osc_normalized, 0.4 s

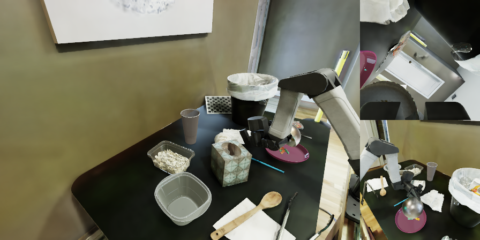R 302 -229 140, 5 -99 -9, 58 -5 81, 4. Camera 138 604 546, 62 -63 -46, -72 -69 -3

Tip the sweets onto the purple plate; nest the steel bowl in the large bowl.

[0.001, -0.006, 0.003, -0.010, -0.001, -0.006, 1.00]
